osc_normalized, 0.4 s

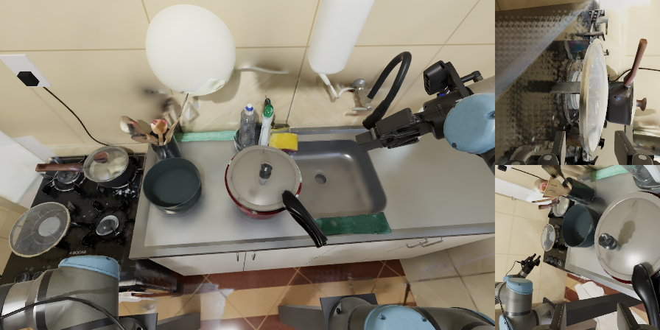R 361 -282 471, 10 75 -66, 17 -66 -73, 47. L 241 872 -66, 86 -43 -27, 24 -12 96, 47. Camera 88 4 862, 51 -7 -86, -8 -100 3

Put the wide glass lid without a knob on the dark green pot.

[0.000, 0.000, 0.000, 0.000, 0.000, 0.000, -0.09, 0.033, -0.021, -0.009, 0.000, 0.000, 0.000, -0.07]
